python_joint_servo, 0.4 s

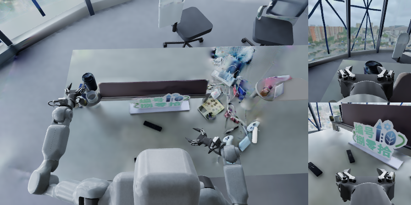R joints 78 -51 -119 115 21 -20 -54, 364 -277 173, 56 59 -57, 72 -69 0, 89. L joints 37 -28 -11 -85 -66 22 -5, 690 475 337, 95 -2 -30, 0 -100 7, 85. Camera 17 -2 1394, 44 -3 -90, -4 -100 1
right.servo_j([1.357, -0.887, -2.085, 2.015, 0.358, -0.354, -0.941])
right.gripper.move(0.089)
left.servo_j([0.642, -0.495, -0.183, -1.483, -1.152, 0.386, -0.095])
left.gripper.move(0.085)

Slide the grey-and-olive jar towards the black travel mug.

left.servo_j([0.836, -0.506, -0.402, -1.401, -0.903, 0.367, 0.308])
left.gripper.move(0.087)
